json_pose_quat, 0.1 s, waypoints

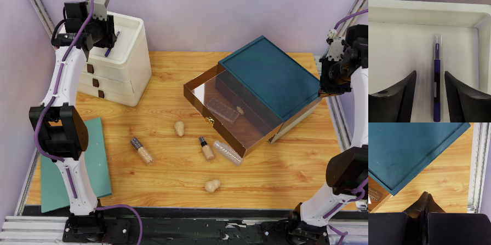R 363 -370 267, 48 -3 -88, -6 -100 0, 0. L 585 300 273, 85 -20 -48, -23 -97 -1, 39. Camera -155 30 960, 51 1 -86, 2 -100 0
{"right": {"position": [0.363, -0.370, 0.267], "rotation": [0.006, 0.969, -0.032, 0.246], "gripper": 0.000}, "left": {"position": [0.585, 0.300, 0.273], "rotation": [0.055, 0.856, -0.101, 0.505], "gripper": 0.039}}

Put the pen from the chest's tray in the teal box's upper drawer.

{"right": {"rotation": [0.004, 0.970, -0.029, 0.243]}, "left": {"position": [0.585, 0.293, 0.257], "rotation": [0.061, 0.859, -0.106, 0.497], "gripper": 0.038}}
